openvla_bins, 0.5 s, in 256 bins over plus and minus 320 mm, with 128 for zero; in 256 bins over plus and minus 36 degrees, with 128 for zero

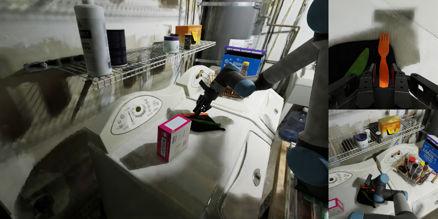R 185 10 908, -54 75 38, -11 -51 85, 30. Camera 498, 5 -86 -51

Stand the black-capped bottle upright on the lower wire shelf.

131 119 123 128 128 128 96
